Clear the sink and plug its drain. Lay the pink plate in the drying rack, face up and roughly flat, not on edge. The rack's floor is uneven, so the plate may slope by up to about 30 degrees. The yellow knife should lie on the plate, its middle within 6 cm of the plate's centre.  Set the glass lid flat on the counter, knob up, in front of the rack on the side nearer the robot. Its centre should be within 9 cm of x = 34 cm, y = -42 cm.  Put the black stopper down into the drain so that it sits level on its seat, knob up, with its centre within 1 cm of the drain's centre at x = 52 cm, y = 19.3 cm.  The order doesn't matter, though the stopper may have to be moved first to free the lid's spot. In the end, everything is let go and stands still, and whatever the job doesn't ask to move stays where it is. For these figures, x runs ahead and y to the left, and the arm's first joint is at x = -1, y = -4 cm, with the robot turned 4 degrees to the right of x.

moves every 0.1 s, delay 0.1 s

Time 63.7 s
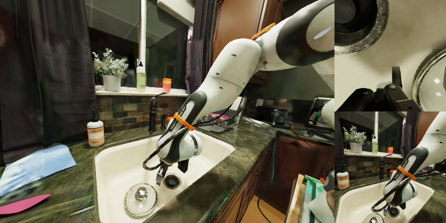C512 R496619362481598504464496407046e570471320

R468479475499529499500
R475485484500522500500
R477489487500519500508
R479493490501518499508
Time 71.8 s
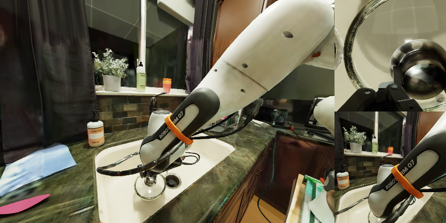C512 R487608356490599513414498449043e569473295

R559457501498514501490
R565453505499516501490
R569449506499517502490
R571448505499518502490
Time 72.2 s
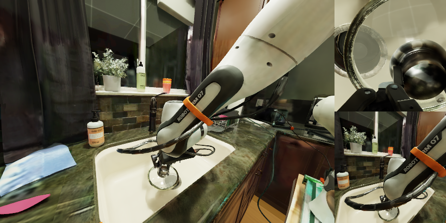C512 R503598360493599514408499462043e578461293

R571448503498518503490
R570449501497518503490
R569452500496518503490
R568454498496518503490
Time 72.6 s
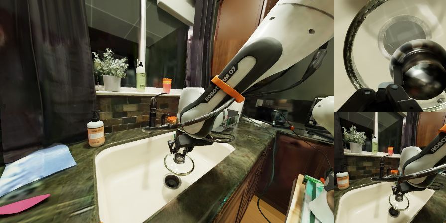C512 R519585365496598518403500477043e589450291

R564459496495517503490
R546473491495512504490
R545475493495512504490
R547473499496514503490
